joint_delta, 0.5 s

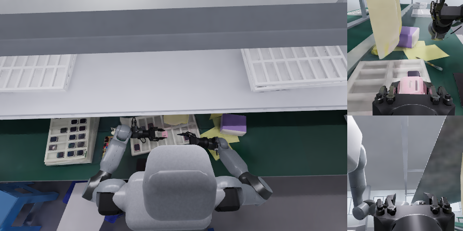R joints -64 48 0 84 68 33 -84, 299 -49 280, 0 89 45, 100 0 1, 63. L joints 56 -57 -11 -94 -6 9 67, 384 38 122, 10 -89 -45, -99 -12 2, 50. Camera 6 -33 1343, 39 1 -92, -2 -100 -2

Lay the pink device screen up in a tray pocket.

R500500500500500500500501 L550514474496430432506487
